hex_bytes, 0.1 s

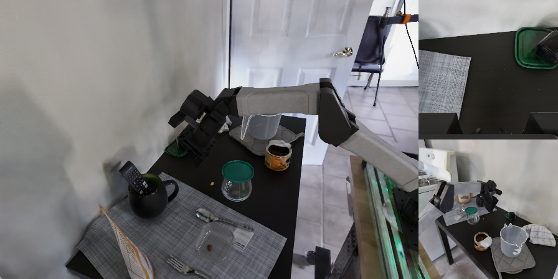R -48 499 589, -48 85 23, 45 1 89, 25. Camera 558, -2 57 82, 100 3 0

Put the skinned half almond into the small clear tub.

7B47F17F07E97AA820A7C
